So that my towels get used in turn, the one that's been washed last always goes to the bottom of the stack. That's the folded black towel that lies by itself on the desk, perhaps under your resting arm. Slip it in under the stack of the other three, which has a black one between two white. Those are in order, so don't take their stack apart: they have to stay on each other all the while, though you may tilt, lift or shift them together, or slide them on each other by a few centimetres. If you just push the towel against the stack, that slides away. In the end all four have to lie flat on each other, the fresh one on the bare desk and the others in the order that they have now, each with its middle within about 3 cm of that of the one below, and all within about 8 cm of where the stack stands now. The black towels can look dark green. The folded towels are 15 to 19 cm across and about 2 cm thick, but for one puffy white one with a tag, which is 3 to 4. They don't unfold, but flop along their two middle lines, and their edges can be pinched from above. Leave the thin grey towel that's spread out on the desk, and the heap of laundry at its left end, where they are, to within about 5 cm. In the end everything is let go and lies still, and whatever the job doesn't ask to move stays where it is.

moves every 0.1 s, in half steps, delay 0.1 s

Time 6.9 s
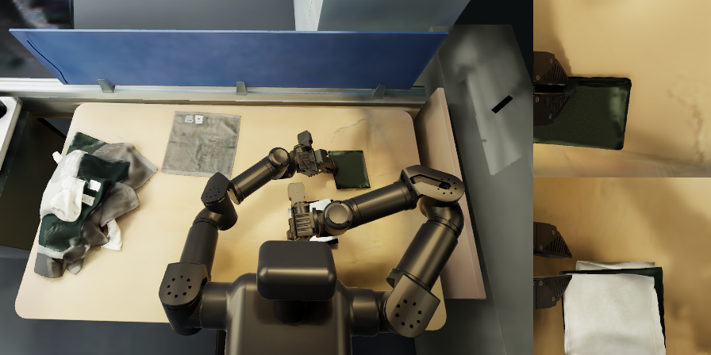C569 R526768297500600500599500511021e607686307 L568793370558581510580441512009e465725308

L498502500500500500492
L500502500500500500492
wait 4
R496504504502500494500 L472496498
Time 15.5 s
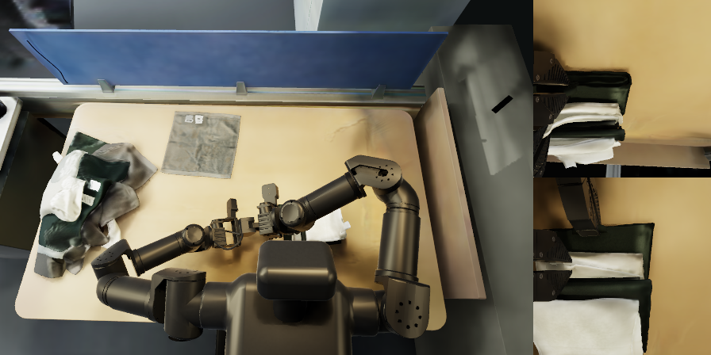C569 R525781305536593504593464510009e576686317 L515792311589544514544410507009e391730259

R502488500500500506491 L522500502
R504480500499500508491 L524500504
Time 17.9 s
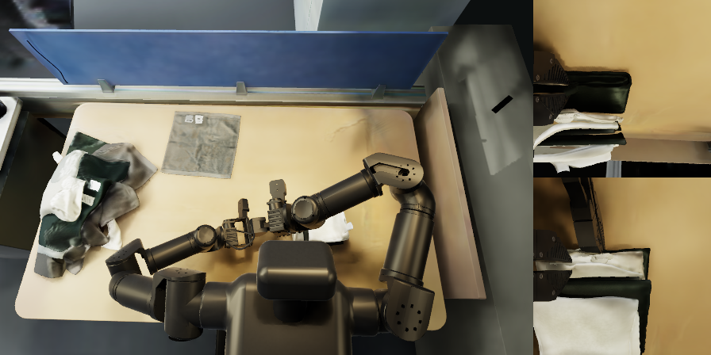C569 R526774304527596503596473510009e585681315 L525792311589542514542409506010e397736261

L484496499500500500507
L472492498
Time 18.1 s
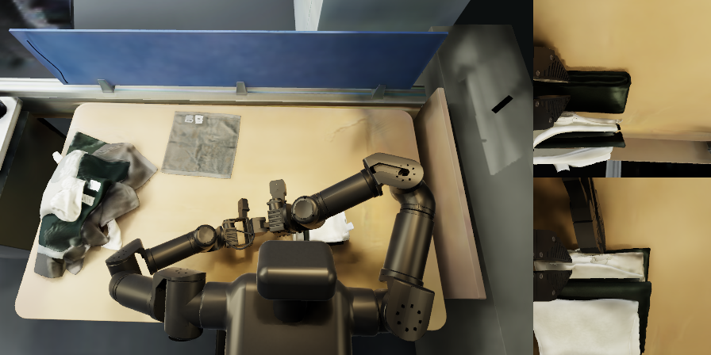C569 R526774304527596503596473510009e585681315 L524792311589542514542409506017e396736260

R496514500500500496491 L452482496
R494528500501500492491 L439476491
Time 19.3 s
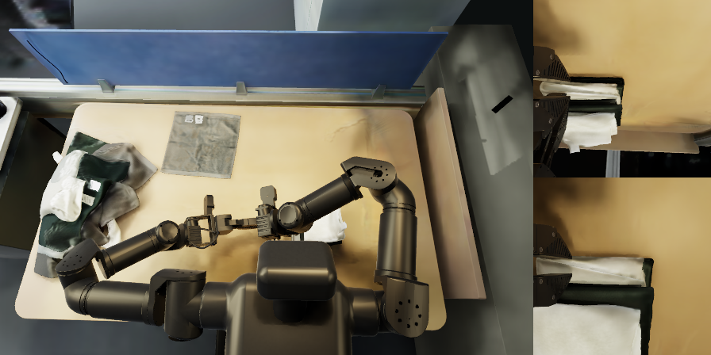C569 R523784304535594504593465511018e574688317 L496778310589543514542410506017e380708254

R480444504499502510500
R482448505501500510500
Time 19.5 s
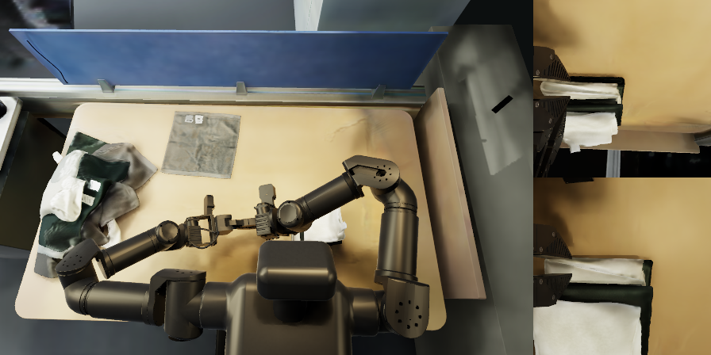C569 R521779304532595503594467511018e575686317 L496778310589543514542410506017e380708254

R488462505
R490470501500500504500
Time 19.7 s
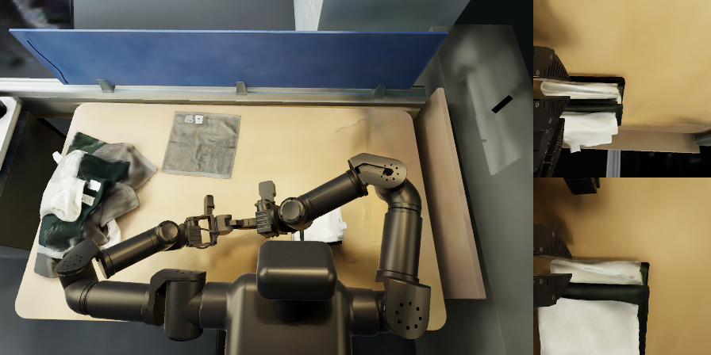C569 R519774304530595503595470511018e577683317 L496778310589543514542410506017e380708254

R490474503
R492476503500502502500
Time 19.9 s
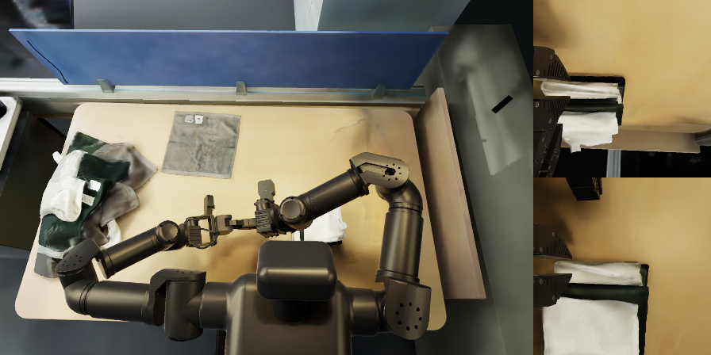C569 R518771304528596503595471511018e577682317 L496778310589542514542409506017e380708254

R494480502
R496482502500502502500
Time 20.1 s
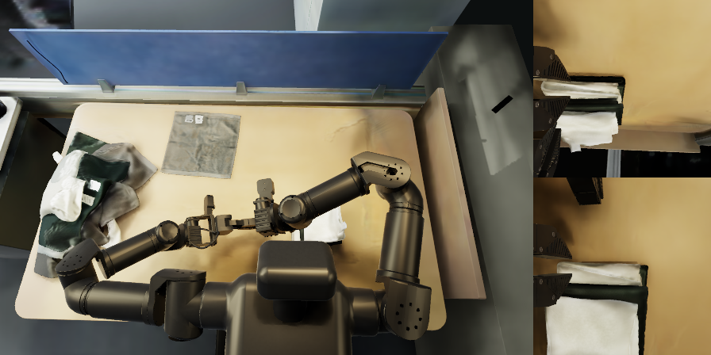C569 R517769304528596503595472511018e577681316 L496778310589542514542409506017e380708254

R496484502
R496484504500500502500
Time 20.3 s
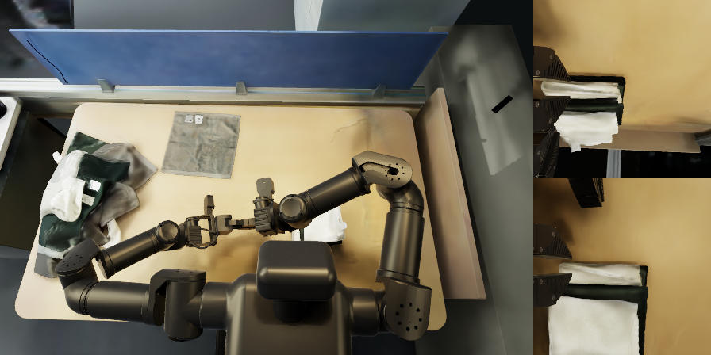C569 R517768304527596503596473511018e577681316 L496778310589542514542409506017e380708254

R496486504
R498488502
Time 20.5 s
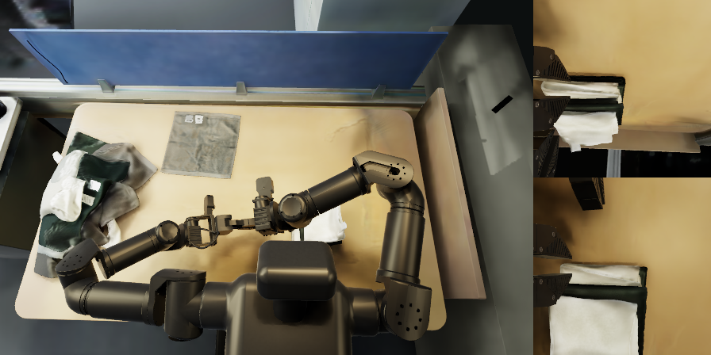C569 R516766304526596503596473511018e578680316 L496778310589542514542409506017e380708254

R500494502
hold
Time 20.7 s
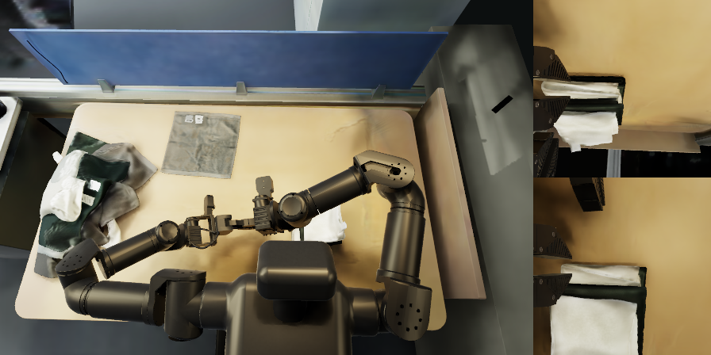C569 R516765304526596503596474511018e578680316 L496778310589542514542409506017e380708254

hold
hold
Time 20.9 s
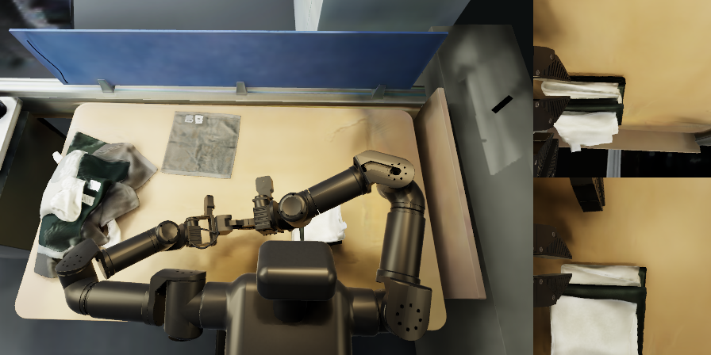C569 R516765304526596503596474511018e578680316 L496778310589542514542409506017e380708254

hold
hold
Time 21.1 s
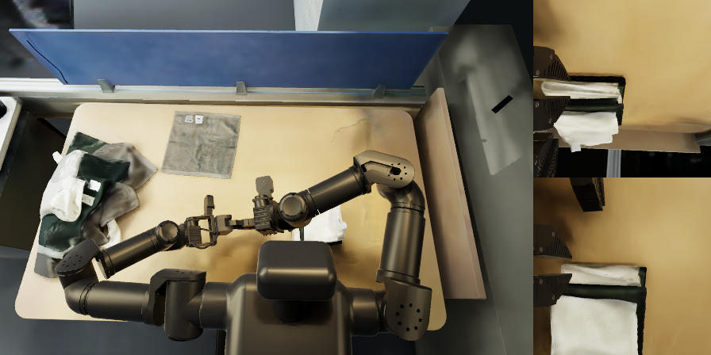C569 R516765304526596503596473511018e578680316 L496778310589542514542409506017e380708254

hold
hold
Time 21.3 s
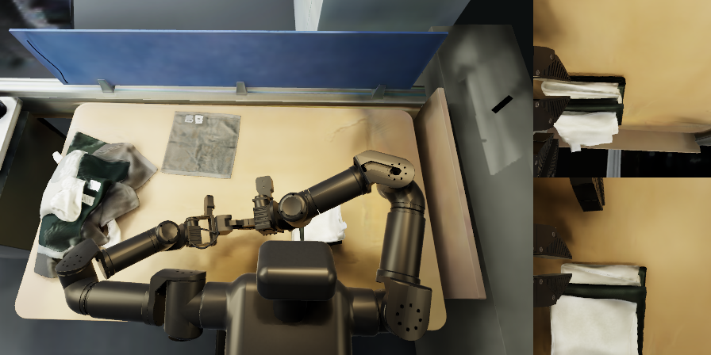C569 R516765304526596503596473511018e578680316 L496778310589542514542409506017e380708254

hold
hold
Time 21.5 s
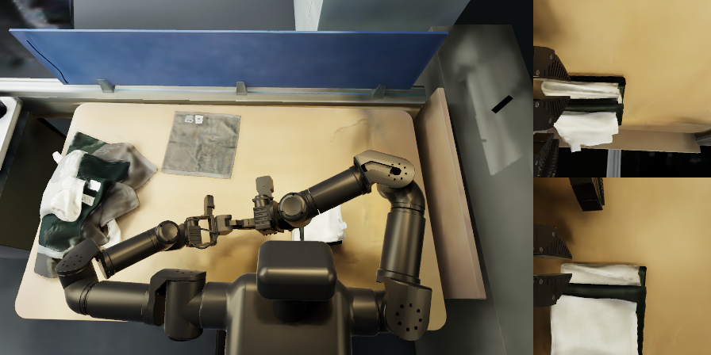C569 R516765304526596503596473511018e578680316 L496778310589542514542409506017e380708254

hold
hold
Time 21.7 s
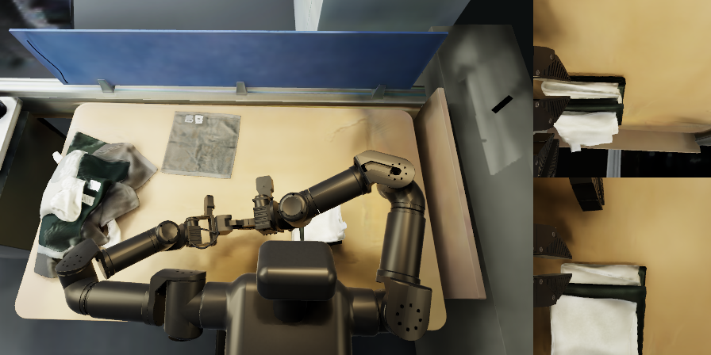C569 R516765304526596503596473511018e578680316 L496778310589542514542409506017e380708254

hold
hold
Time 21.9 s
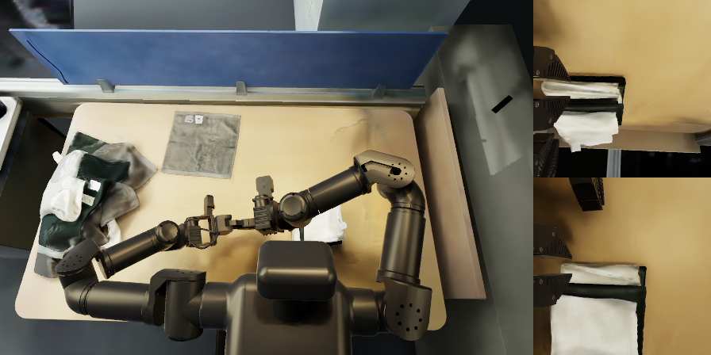C569 R516765304526596503596473511018e578680316 L496778310589542514542409506017e380708254

done
